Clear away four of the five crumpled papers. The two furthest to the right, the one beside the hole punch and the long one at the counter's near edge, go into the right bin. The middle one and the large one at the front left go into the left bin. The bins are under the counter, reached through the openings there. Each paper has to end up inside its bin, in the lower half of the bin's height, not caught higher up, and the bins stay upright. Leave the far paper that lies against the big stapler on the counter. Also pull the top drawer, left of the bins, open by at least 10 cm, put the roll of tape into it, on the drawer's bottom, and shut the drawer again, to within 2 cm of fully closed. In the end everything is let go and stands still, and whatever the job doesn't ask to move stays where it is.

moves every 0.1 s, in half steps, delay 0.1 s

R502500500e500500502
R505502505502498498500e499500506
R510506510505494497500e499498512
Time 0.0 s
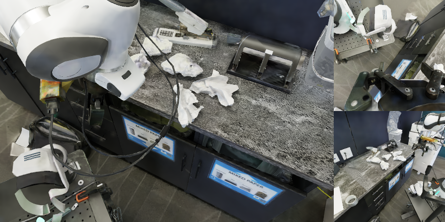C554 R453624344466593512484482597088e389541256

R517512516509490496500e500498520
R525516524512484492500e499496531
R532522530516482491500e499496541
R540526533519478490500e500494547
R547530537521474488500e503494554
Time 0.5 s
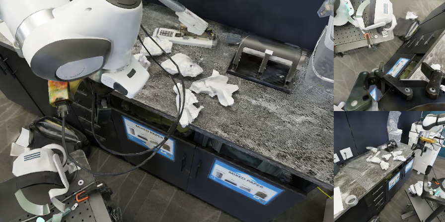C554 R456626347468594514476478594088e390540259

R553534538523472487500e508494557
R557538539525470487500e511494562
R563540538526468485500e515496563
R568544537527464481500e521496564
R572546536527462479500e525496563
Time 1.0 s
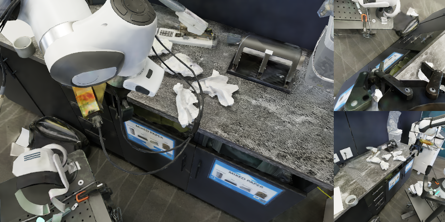C554 R465633353473594522457468584088e391539268

R574546535527462477500e530498562
R577548531526462477500e534498559
R580548528526462475500e539500556
R583548524526462473500e542500552
R583546522527462471500e547500549
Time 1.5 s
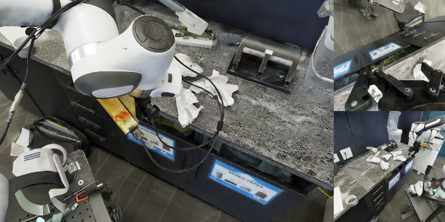C554 R479642358480593531434464566088e396539278

R584544518525462471500e548500543
R583542512523462468500e551502538
R582540510521464468500e552502532
R580536507519466467500e552502526
R577532504519468467500e551502521
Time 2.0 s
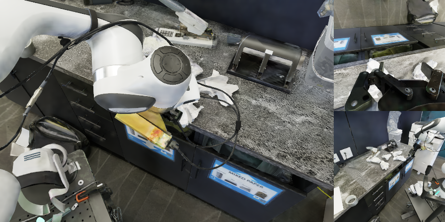C554 R493651359489591540415471544088e404539285

R575526502517470469500e550502515
R572522499515472468500e549502511
R568518498513474468500e545502508
R562516497513476470500e542502503
R556512498512480472500e536502502
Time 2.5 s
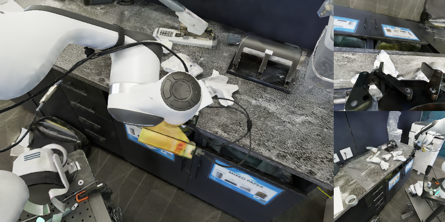C554 R505657357498589546405485526088e413539288

R552508497509482475500e533502499
R546506498507484477500e529502498
R539502498506488481500e525502499
R533500501505490485500e519500498
R526496502505494489500e513500499
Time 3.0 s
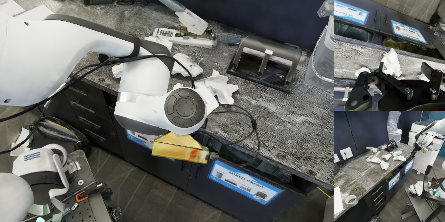C554 R512660355504587550401496516088e418539288

R520494504504496491500e508500500
R515494505504498493500
R513494507503498495500
R511494506503500495500
R511494506
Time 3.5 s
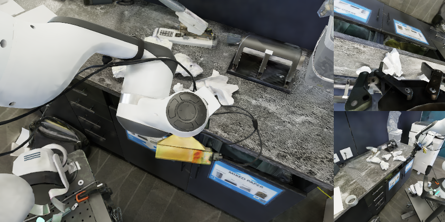C554 R513660355505586550401498514088e419539287

R509494504
R506496501
R504498499
hold
hold
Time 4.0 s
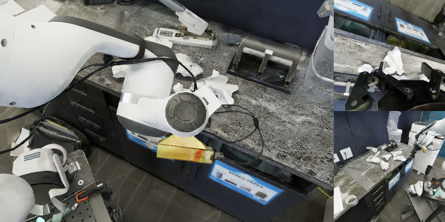C554 R515659355507585552401500514088e420539287

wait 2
R502526511515498497500
R504552521529498496500
R502580527542496497500
R501598531549496500500
R501602543548494504500
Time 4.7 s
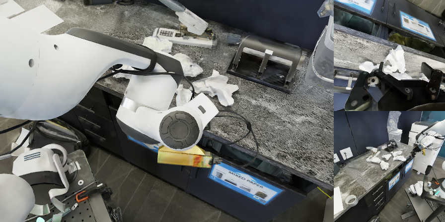C554 R516664357512579560401505514088e430541280

R503596554541496507500
R505572552531496507500
R506560555521498507500
R505548552511498505500
R503540550
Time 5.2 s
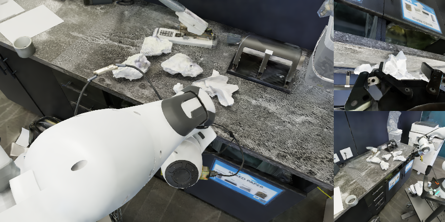C554 R517677363510565575401501513088e461554259

R501536543
R499532534
R498530526
R500530520
R500532518
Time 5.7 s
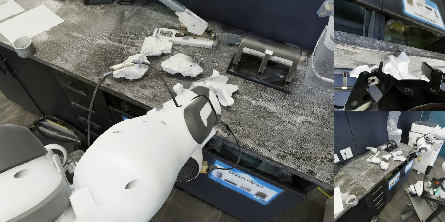C554 R518680369510563577401500513088e469561259

R498532518
R497530516
R495528513
R496524507
R497522505
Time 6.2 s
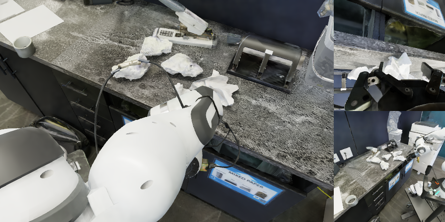C554 R518682372510563577401500513088e471563260

R495520503
R495520503498498500460
R493520503496498499460
R493516503498498500460
R496510501498498502460
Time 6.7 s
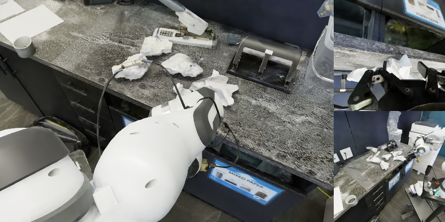C554 R518684372510564577401500513069e472564261

R500504500500500500460
R502500498500500500460
R502500498500500500460e497496503
R500500498500500500466
R498500500500500500470
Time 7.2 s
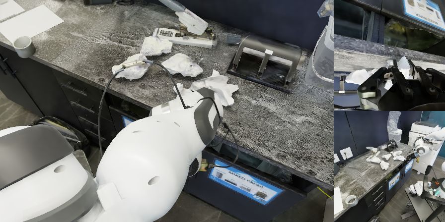C554 R518685372510564576401500512030e473565262

R498498500500500500470
R498498500500500500470
hold
hold
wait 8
R505464485
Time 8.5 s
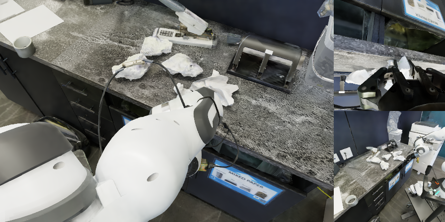C554 R518685372510564576401500513030e472564262

R512428472
R510432472
R502448474
R488476481
R484492490
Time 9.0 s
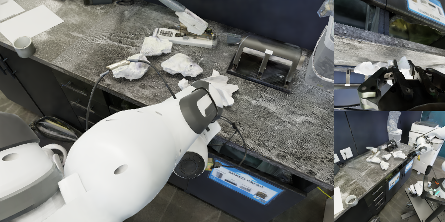C554 R521677370511563577401501514030e466558261

R487496495
R493496496
R497494497
R500494500
R502496500
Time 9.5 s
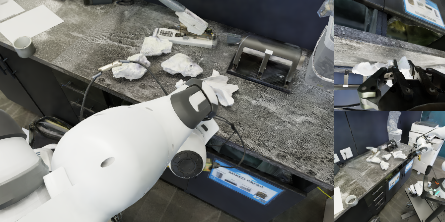C554 R519676369510564576401500513030e464556261

hold
hold
hold
hold
R514500474
R528500449
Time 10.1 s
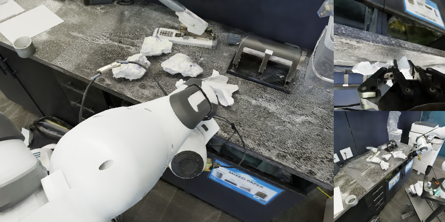C554 R519676368510564576401500512030e464556260

R541502423498502502490
R536502430
R535502426
R535500426496502499490
R539498416494504499490
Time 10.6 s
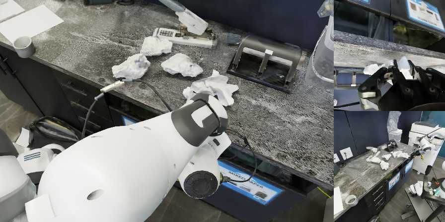C554 R526676358509564577401499513030e462555256

R531498431494504499490
R534496428494502499490
R535496426
R541496415494502499490
R536496430
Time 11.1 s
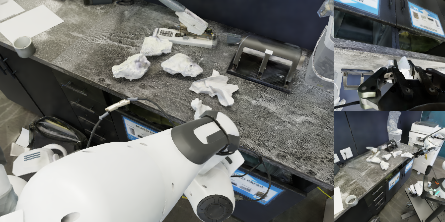C554 R532677344510565575401499514030e458553254

R540494429
R542494429496504499490
R550492421
R544490438
R547490435
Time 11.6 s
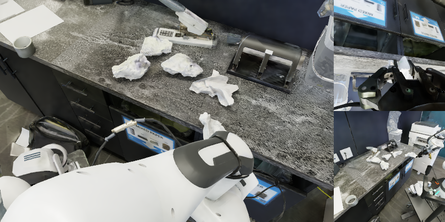C554 R538677330511567573401499516030e456552252

R550492431498502498490
R556494422
R548492439
R548506441500504498490
R549524443
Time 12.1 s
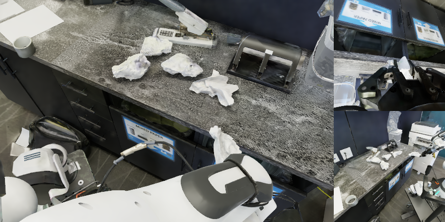C554 R544677317512568572402499517030e456552249

R548530451
R547554463
R546576475
R546590486
R547604492
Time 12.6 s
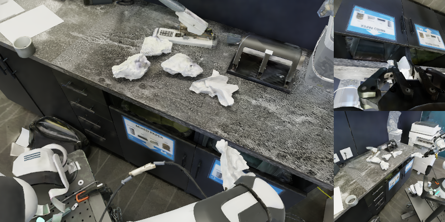C554 R549683307512569571402498518030e459556245

R548612494501500494490
R548620496500502492490
R543598499498502491490
R543600501500500492490
R545604502498500491490
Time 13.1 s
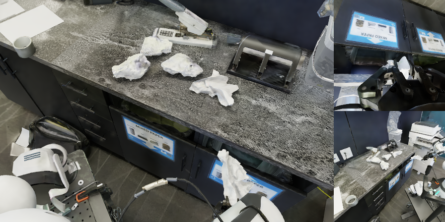C554 R552698306511568573402496519030e469568239

R545610500498500491490
R551608521500502492490
R556604545504504493490
R550584544502502492490
R551568556502504492490
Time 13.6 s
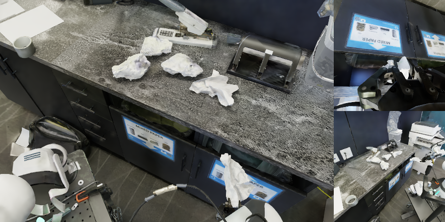C554 R557710309512566574402497519030e477579238

R553556567504504491490
R551546566504506491490
R555544577506508491490
R555544584506510493490
R551544577506510493490
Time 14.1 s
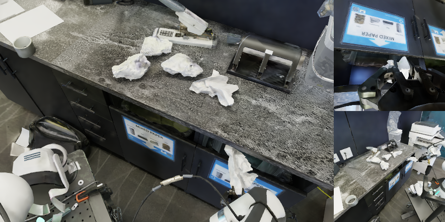C554 R563714321514562577402498519029e483589241

R552544581508510493490e536580530
R553544583507512495490
R550544572507512495490
R551546575507514497490
R550546581507514497490
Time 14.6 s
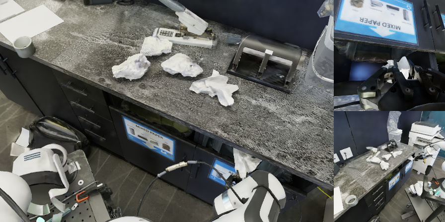C554 R570715336516558580402499520029e487597246

R545546567505514497490
R544552571505514497490
R543558567504514499490
R540560562504512499490
R531558544502512500490
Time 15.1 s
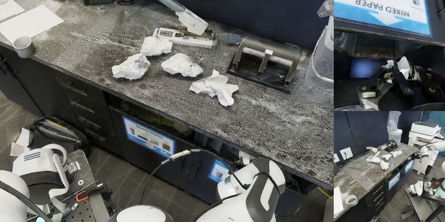C554 R576716349519553583403500523029e490606252

R529558537502512500490
R526556530500512500490
R523554527500512500490
R519554527500510500490
R515554524500510500490
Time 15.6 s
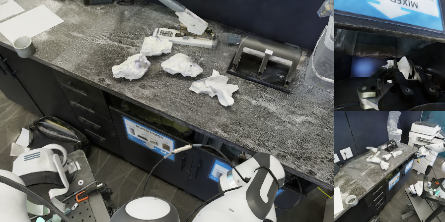C554 R580719356521550584403500524029e492612257

R514552521498510500490
R512552521498510500490
R510552519498510500490
R511552517498510502490
R508552512496510501537
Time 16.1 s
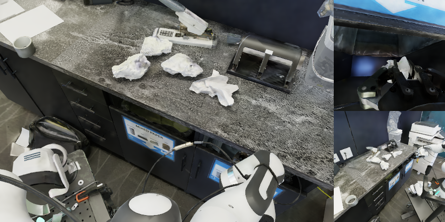C554 R582719360522548585403500525029e493616259

R505550507496508501537
R502550502496508501536
R500548500496508501527
R498548500496508501518
R498548500496508501508
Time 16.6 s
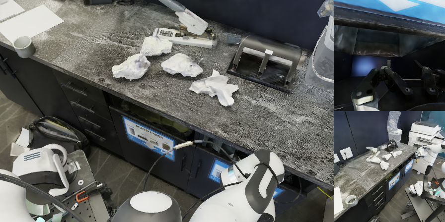C554 R583720361523548585403500526062e493617261

R498542502496506501500
R498530502
R500516500
R503504497
R503498495
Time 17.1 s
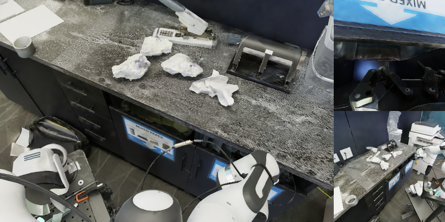C554 R583726362525549583404499529066e493621262

R501496494
R498496498
R494496499
R494496501
R494496501
R494496501
R494496499
R494496499
R494496499
R494496499
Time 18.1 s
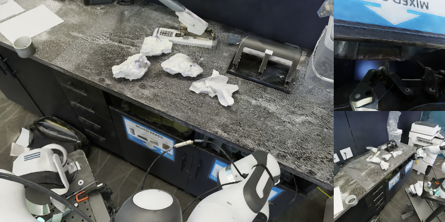C554 R584726361526550583404500529066e493621262

R496498499
hold
hold
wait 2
R487490475498500502500
R476480450495500503500
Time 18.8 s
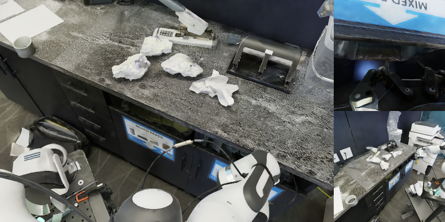C554 R583726361525550583404500529066e493619262

R465472425491500502500
R472474432493500503500
R467470427489500502500
R460468428487498501500
R453464424485498501500
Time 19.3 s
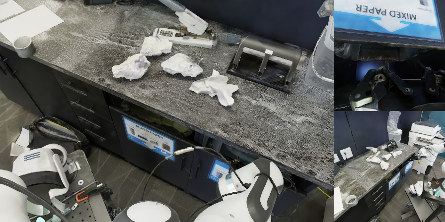C554 R579723350524553581404498529066e492612254

R463470443488498499500
R457450433482496500500
R451430424475492503500
R446402429472486504500
R442376438471482504500
